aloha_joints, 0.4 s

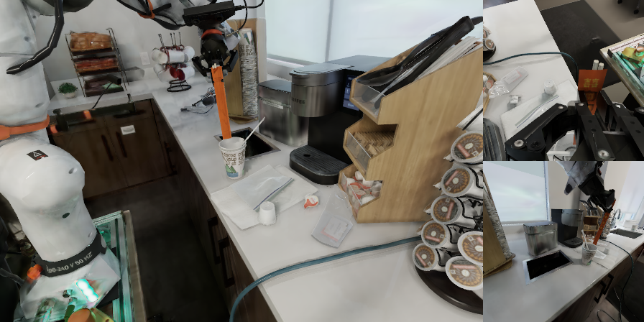R joints 31 10 4 -92 -33 60 -33, 436 124 329, -26 -75 -61, -91 40 -10, 20. Camera 199 -540 475, 34 80 -50, 90 -43 -7
[0.546, 0.183, 0.074, -1.611, -0.573, 1.054, -0.577, 0.23]

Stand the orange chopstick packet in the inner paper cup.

[0.555, 0.243, 0.073, -1.549, -0.570, 0.994, -0.560, 0.00]
